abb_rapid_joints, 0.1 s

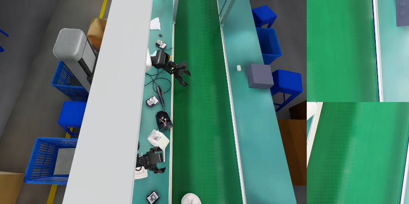R joints 30 -21 -50 -153 13 79 77, 276 -434 286, 63 17 -76, 25 -97 -1, 92. L joints 11 12 1 -126 12 55 -2, 481 223 138, 80 -14 -58, -17 -99 1, 92. Camera 214 -514 1368, -3 39 -92, 100 7 0
T_ROB_R: MoveAbsJ [30.0,-21.4,-49.7,-153.4,13.0,79.3,76.8], vmax, fine, tool0;
T_ROB_R: g_MoveTo 92.4;
T_ROB_L: MoveAbsJ [11.2,12.0,0.6,-125.5,12.0,55.1,-2.0], vmax, fine, tool0;
T_ROB_L: g_MoveTo 92.4;

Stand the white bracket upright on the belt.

T_ROB_R: MoveAbsJ [34.9,-23.4,-54.8,-153.0,13.1,79.3,80.6], vmax, fine, tool0;
